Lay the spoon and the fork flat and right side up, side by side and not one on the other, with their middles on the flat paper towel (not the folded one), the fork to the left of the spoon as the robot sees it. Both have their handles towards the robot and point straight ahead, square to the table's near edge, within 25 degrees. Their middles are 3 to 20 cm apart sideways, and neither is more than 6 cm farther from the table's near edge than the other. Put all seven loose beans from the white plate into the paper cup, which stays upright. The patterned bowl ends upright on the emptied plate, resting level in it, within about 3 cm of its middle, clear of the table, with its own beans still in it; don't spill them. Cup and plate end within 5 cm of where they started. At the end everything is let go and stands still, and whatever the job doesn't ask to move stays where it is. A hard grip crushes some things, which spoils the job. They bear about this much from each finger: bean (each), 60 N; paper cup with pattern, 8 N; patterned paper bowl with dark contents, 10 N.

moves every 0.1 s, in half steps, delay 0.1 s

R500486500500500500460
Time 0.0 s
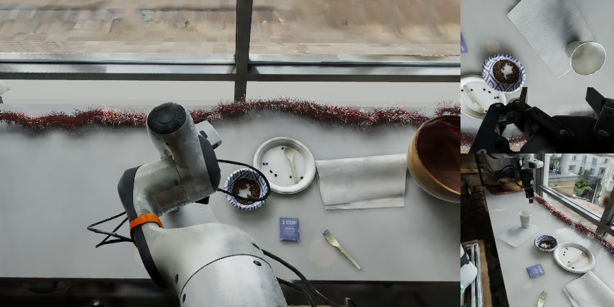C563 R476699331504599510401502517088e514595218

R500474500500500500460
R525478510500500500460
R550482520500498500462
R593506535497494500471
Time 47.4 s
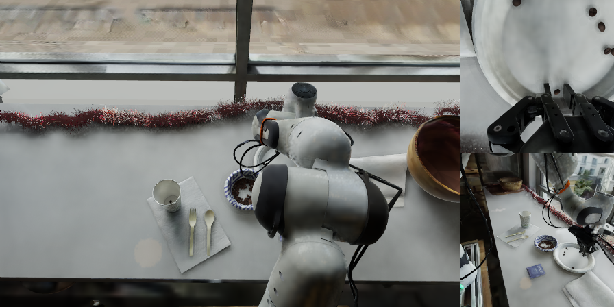C563 R551758384500600500400500499025e536625288

R499502499500502500476
R499502499499502501485
R499502499499502501493
R499502499499502501493
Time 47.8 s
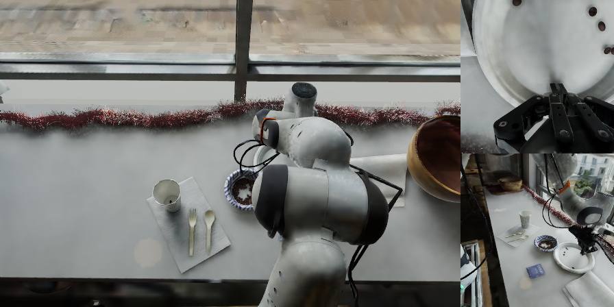C563 R551758384500600500400500499008e536625288

R499502499500502500493
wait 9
R499488499
R499476499
R474454486499496499493
R449430470499494499493
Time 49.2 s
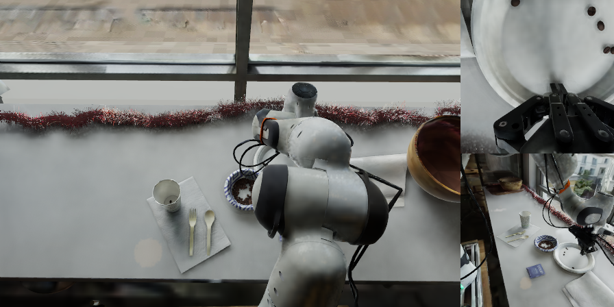C563 R551758384500600500400500500008e536625287

R407406447499486499493
R376388421497480500493
R354380400497472500493
R348378387497468497493
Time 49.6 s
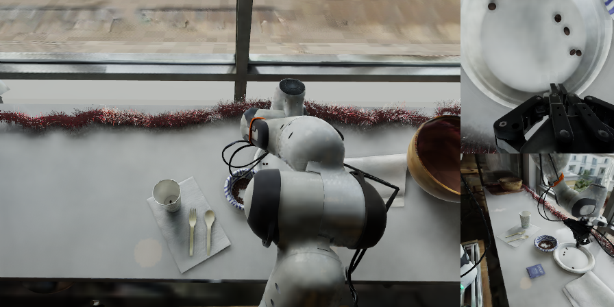C563 R538750382499600501400499493008e532619283

R348386378497462497493
R350392374499460496493
R354402373499456496493
R357408376499454496493
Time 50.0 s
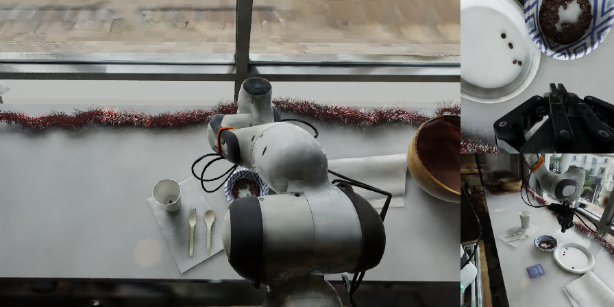C563 R512737370498600501403499476008e523608270

R358416377499452496493
R358422380499452496493
R358432383500454497493
R356440384500454497493
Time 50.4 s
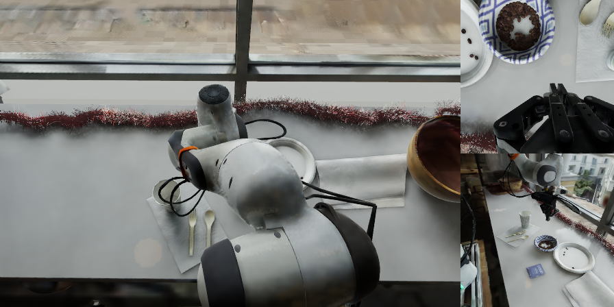C563 R486727355498600500411498455008e516601258

R359458387500458497493
R359474390500462494493
R383506406500468494493
R405534421500476494493
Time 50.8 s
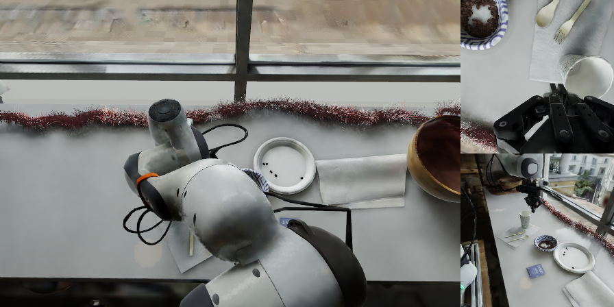C563 R461723341498600500421498438008e511599250

R450560450502484496493
R481578479503490497493
R503574497503496497493
R510562505
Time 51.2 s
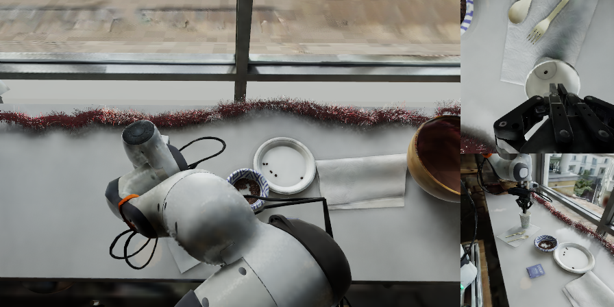C563 R450731331498600499426498432008e509600252

R509538508
R509520510504498496493
R509504510504496496493
R509496510506496495493
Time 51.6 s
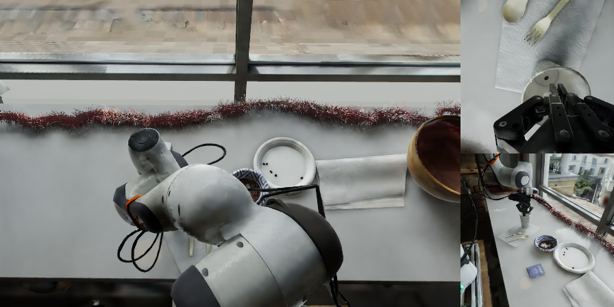C563 R450738331498600497426497433008e508602258

R509492510506496495493
R509492510507498496493
R508492509506498497493
R508492509504498496493
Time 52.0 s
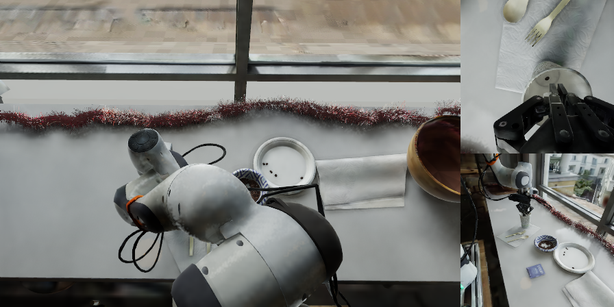C563 R450739331498600498426497432008e508602258

R508492506
R507492505
R505492503
R504494502
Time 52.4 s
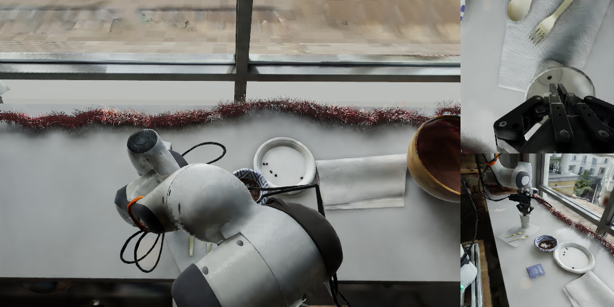C563 R451738332500600499427499432008e508602258

R503494500
R503494497
R503496497
R502498496
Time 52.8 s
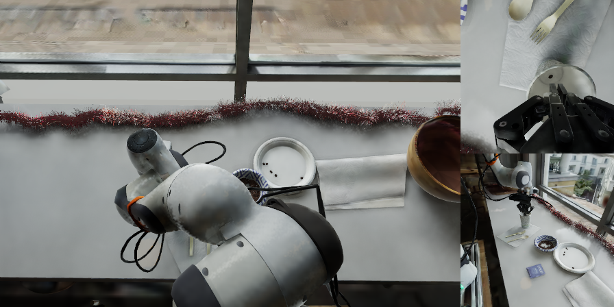C563 R451738333500600500427500432008e509602258

R503500495
R503502495
R503502495
R502500496
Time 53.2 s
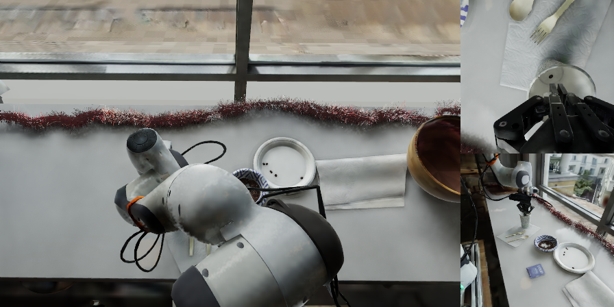C563 R451738333500600500427500432008e509602257

hold
hold
hold
R499500499501500501523
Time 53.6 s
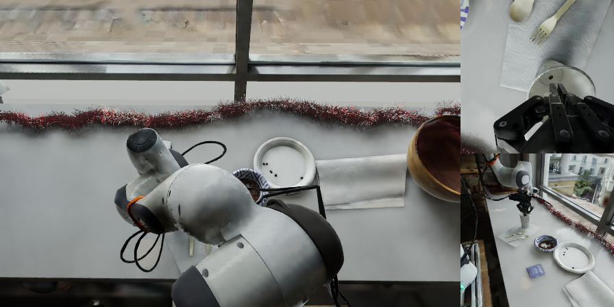C563 R451738333500600500427500432008e509602257

R499498499501500501523
R499486499501500501522
R499474499500500500513
R506442500500498500505
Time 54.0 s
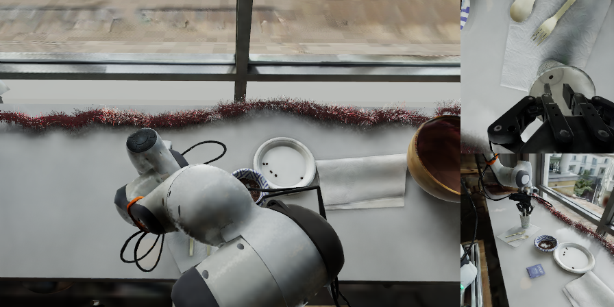C563 R451737333500600500427500432028e509601256

R511414501
R550402511500488503500
R586402525500480503500
R637430539498472504500
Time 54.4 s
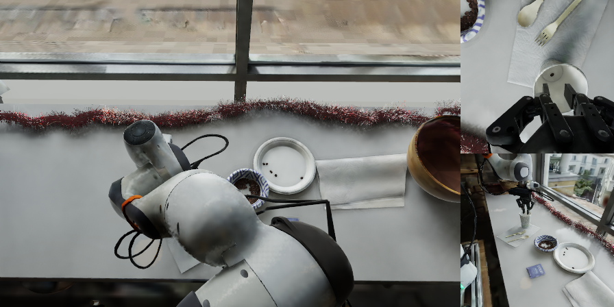C563 R455727333501600500428501430030e510599249

R670460546498466504500
R686494546498458504500
R687518544497452503500
R680536543497448503500
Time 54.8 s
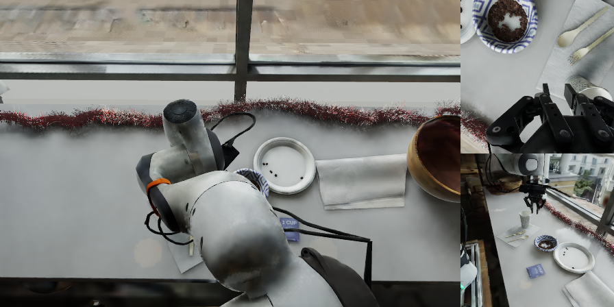C563 R480719341502600501440502420030e513596242

R673544546498446504500
R668558553500446506500
R668572559501446504500
R666592563501448504500
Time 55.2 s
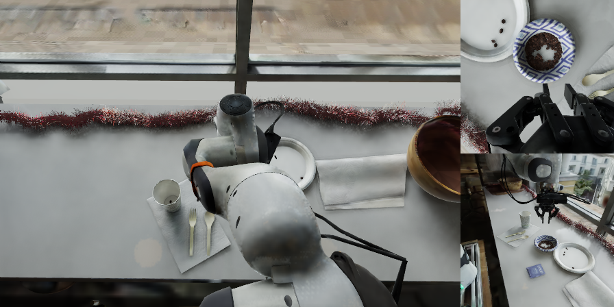C563 R507723345501600499461500408030e518597244

R665604567501450501500
R648618569501456501500
R635628570501460501500
R597628561501470501500
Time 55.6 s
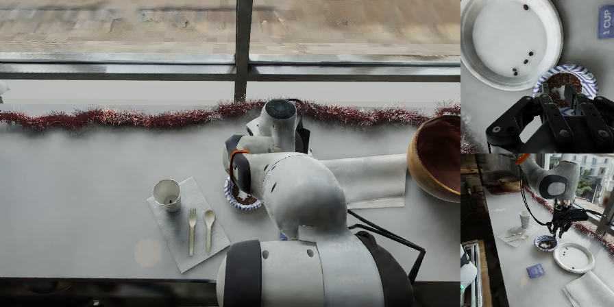C563 R532734350501600499482500402030e524600255

R568622552501478501500
R537604542501486501500
R519586536501490501500
R511564530503492500500
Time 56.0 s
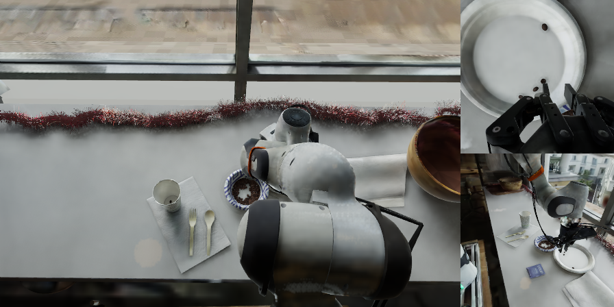C563 R541749354500600498490498400030e529606267

R511552528504494502500
R511540525504494502500
R512534522503494500500
R512528522
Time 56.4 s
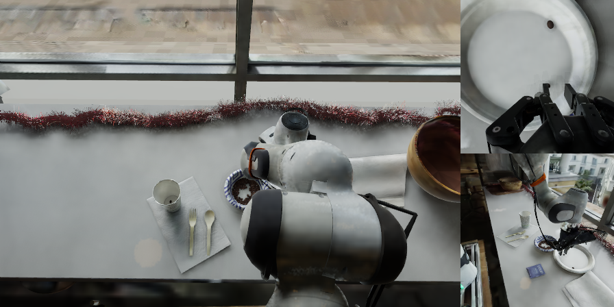C563 R541754355500600498491498400030e531609271

R512524522
R512522522
R510522520
R512522519
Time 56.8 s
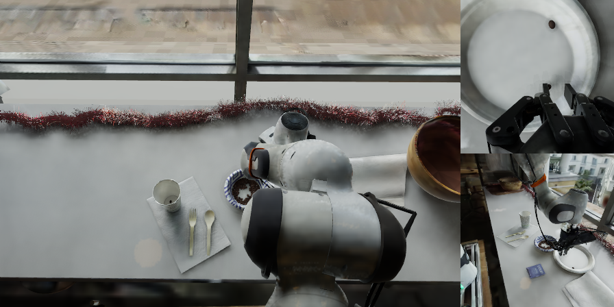C563 R541755355500600498492498400030e531610272

R509522516
R508516512
R504510507
R503502503
